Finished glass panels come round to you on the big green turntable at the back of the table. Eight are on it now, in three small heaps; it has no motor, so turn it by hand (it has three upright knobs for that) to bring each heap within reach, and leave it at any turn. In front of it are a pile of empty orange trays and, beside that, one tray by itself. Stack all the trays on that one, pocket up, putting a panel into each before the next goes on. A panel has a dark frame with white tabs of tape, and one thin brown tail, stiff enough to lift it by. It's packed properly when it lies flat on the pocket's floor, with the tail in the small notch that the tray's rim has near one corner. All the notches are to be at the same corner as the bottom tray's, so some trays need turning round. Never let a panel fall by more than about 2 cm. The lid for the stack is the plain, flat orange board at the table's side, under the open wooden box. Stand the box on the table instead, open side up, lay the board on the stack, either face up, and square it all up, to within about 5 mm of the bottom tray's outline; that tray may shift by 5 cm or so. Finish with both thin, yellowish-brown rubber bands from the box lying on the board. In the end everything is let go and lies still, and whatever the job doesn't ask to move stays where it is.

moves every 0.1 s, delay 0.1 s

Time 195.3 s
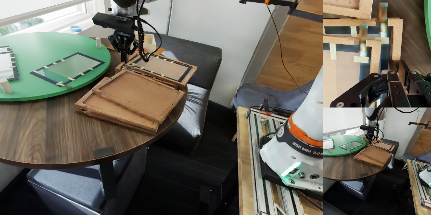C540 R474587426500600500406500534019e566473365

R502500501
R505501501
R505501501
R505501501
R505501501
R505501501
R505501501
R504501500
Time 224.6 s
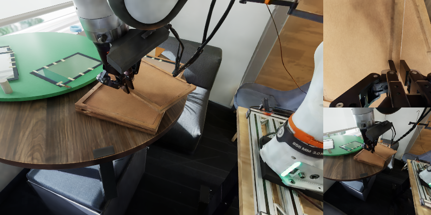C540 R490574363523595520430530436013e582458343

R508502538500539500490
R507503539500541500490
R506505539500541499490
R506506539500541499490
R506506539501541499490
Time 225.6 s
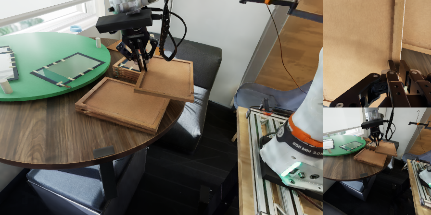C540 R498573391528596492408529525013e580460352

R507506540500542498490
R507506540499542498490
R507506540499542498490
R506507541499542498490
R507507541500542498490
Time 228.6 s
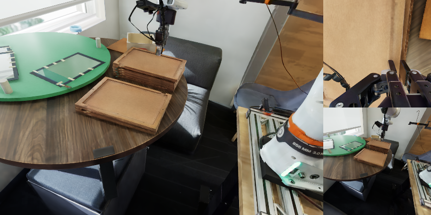C540 R509582437491595471529531591013e578466368

R501503502
hold
hold
hold
hold
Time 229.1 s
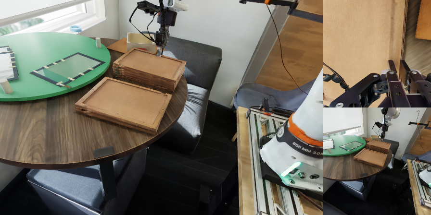C540 R509583437490595471530531590013e578466369

hold
hold
hold
hold
R501498500500500500516
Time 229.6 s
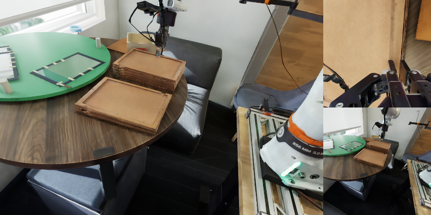C540 R509583437490595471530531590013e578466369

R501498500500500500516
R501498499500500500516
R502501499500500499509
R503505498
R504508497
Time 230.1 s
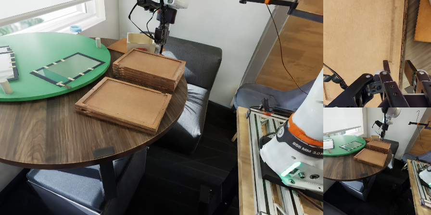C540 R508581438489595472530531590029e579465368

R504508498
R503506500
R501504502
R500503503
R500502503
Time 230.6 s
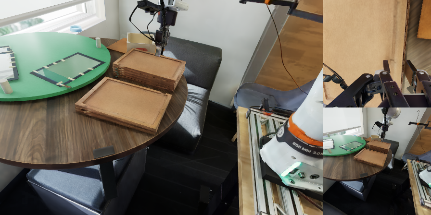C540 R509582437489595471531531590029e579465368

R500493503
R499484503
R489471494503488502500
R480460484504477505500
R466465467507460509500
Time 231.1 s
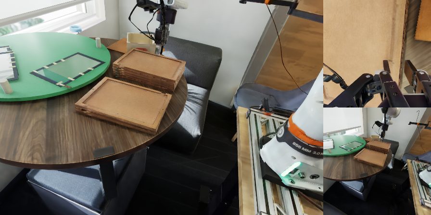C540 R505577436490596473518528594029e579465366

R456474455509447512500
R451485448510438513500
R449493448511435513500
R449497451512433512500
R450498454512433512500
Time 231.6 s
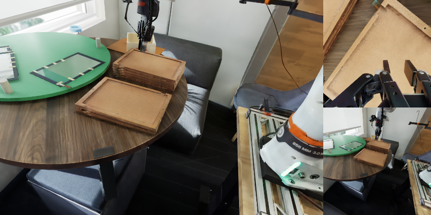C540 R488573418493597478451516586029e578463361

R449498456512433511500
R447498458511432510500
R446499459511432508495
R443501460510432507495
R442503461510431506495
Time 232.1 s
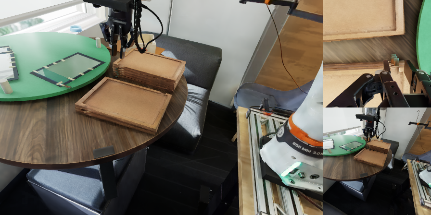C540 R467571396496599488401497511024e572466357

R440504461510431505500
R439504461509431503500
R439504461509431502500
R444504464508436500500
R450503467507442498500
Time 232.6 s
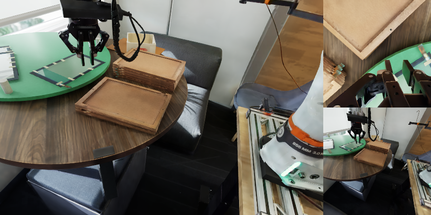C540 R448572380497600496422495437023e563472355

R461502478505455497500
R471501486504467497500
R482501496502480497500
R491501502501488498500
R496500504501493498500
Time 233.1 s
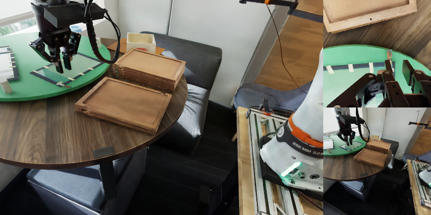C540 R438573373498600499452498412023e555479354

R499499504501495498500
R501499503501497497500
R501499503501497497500
R500500502
hold
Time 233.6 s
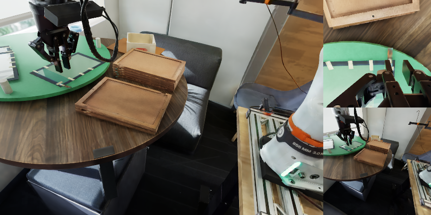C540 R438572373500600500455500410023e554480354

hold
hold
hold
hold
hold
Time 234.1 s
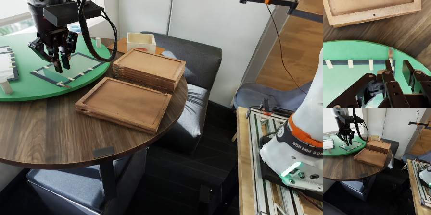C540 R437573373500600500456500410023e553481354

hold
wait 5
R501505500
R501511500
R501521499
R501529499
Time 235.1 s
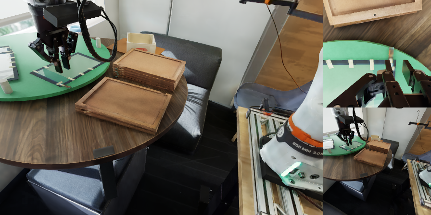C540 R438574374501600500456501410023e553482354

R500530499
R498528500
R497524500
R497518500
R497515500501500503500
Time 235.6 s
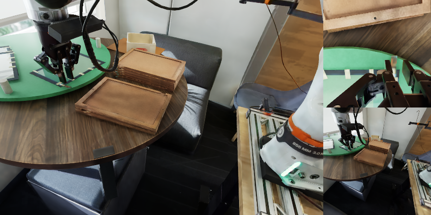C540 R439583373503600499456501410023e551484354

R497514500501500503500
R498513500
R498513500
R498513501
R498512501
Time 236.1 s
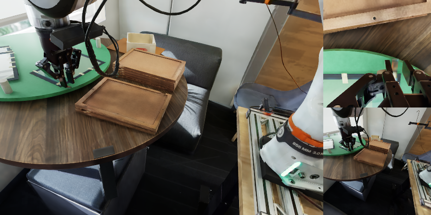C540 R439586373502600500456501410023e551485354

R497509501
R497507501
R497505500
R497504500
R497504500
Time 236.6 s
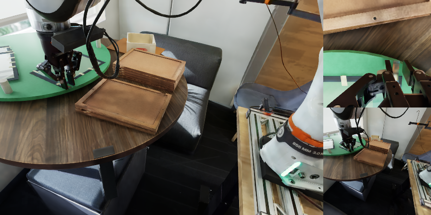C540 R438588373502600500456501410023e550485355

R499504500
R500503500
hold
hold
hold
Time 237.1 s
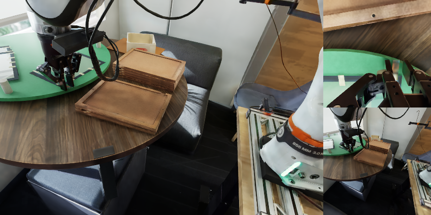C540 R438589373500600500457500410023e550485355

R501499500
R502499500500501500476
R502499500500500500476
R502499500500500500479
R502499500500500500488
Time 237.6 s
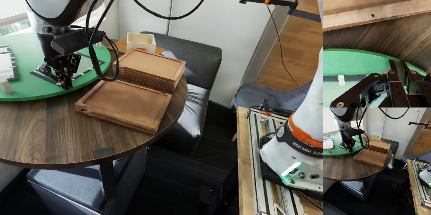C540 R437589373500600500456500410008e551485355

R502499500499500500492
R502499500499500500492
R502499500499500500492
R501499500
hold
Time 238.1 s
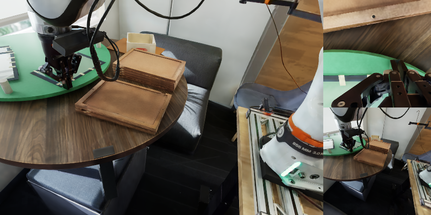C540 R438589373500600500456500410008e551485355

hold
hold
R499490499
R499482499
R499462498
R500445498
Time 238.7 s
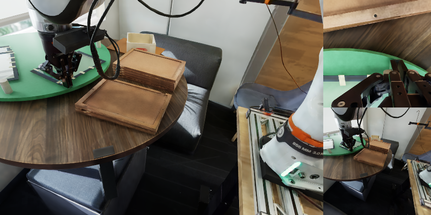C540 R438586374499600501456500410008e552483354

R511440505499510498492
R520442513498520498492
R532460524498533498492
R541478531498541498492
R548493534497546498492
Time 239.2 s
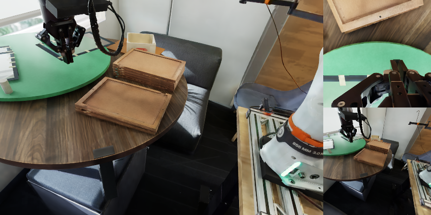C540 R445567383499600502430501429008e560474354

R551498533497548499492
R550498532498549500492
R548497532498549501492
R546495531498549501492
R545494530499549502492
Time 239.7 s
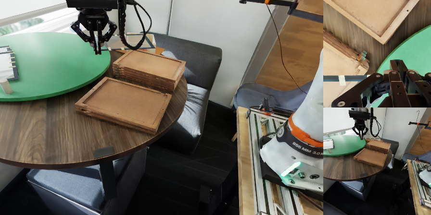C540 R462567397502600501403502477008e569467355

R542497529499547502492
R539499528499546502492
R527508517498534502492
R515515508498522502492
R504513500499511502492
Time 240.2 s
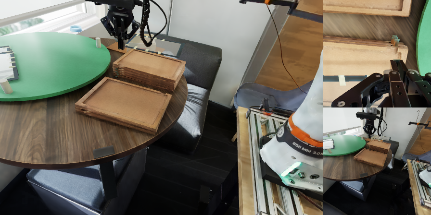C540 R477568409502600501404501527008e576463355

R497508496499506502492
R493502495499503502492
R492498496
R491496496
R492496496
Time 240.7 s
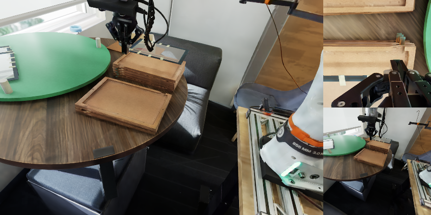C540 R478571409501600500405501531008e577462355

R493497496
R494497497
R495498499
R497499501
R498500502
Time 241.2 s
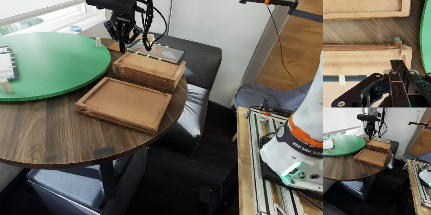C540 R476570408499600500405499532008e577462355

R499501502
R499501502
R500502502
R500502502
R500502501
R499502501
hold
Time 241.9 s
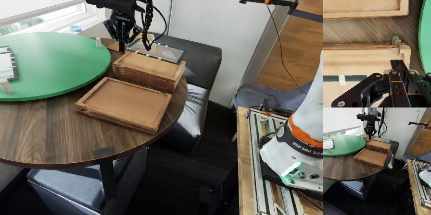C540 R476569408499600500405499532008e577462355

hold
hold
hold
hold
R501499499
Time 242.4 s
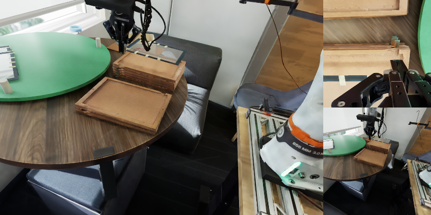C540 R476570409500600500405500532008e576463355

R502499499
R502499499
R498506497
R495513495
R492519494
R491521494
R489520497500500500492
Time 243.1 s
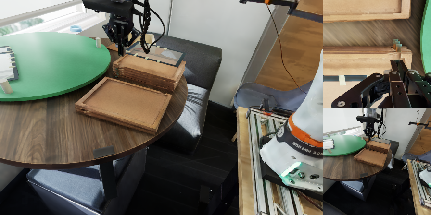C540 R475574406502600499405502531008e574464355

R489517499
R488514500
R489511501
R491510501
R492510501502501502492
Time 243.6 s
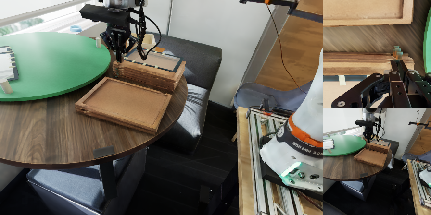C540 R474578406503600498405503531008e571466356

R493511501502501502492
R493509501502501502492
R493507501502501503492
R494504501501501503492
R495503501501501503492
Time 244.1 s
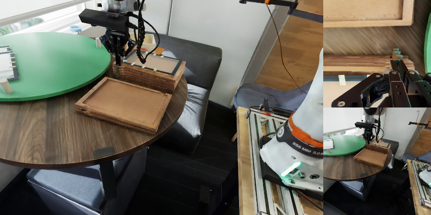C540 R473581405503600499405503531008e570467356

R495502501
R495502501
R497502501
R499502500
R501502500
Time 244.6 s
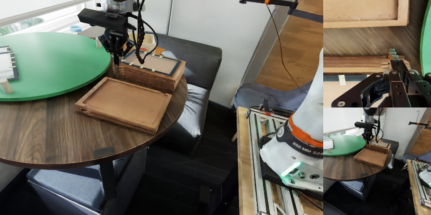C540 R471581406501600500405501532008e569467356

R502501500
R503501500
R502500500
R502499499
R501498499
